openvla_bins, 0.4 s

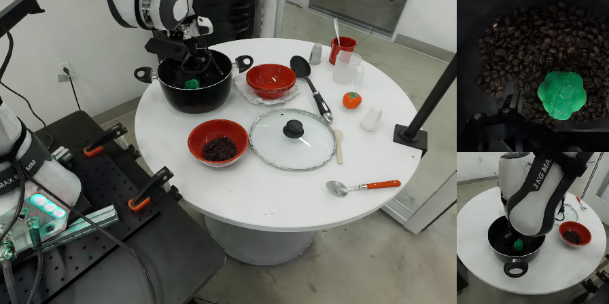R -127 -231 903, 3 67 74, -85 -36 37, 88. Camera 573, -4 -66 -75

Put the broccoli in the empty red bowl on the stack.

129 136 137 128 128 128 255
